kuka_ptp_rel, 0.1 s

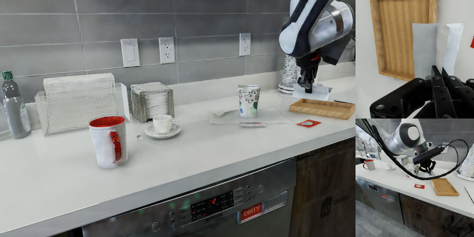R joints -11 28 -19 -101 -15 149 -36, 648 -380 96, 19 -42 -89, -31 83 -46, 3. Camera 49 390 283, 88 -37 -30, -40 -91 -5

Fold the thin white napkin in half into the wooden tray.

PTP_REL {A1 -0.49, A2 1.46, A3 -0.36, A4 1.46, A5 -0.24, A6 0.67, A7 -0.11}
GRIP(0.0)
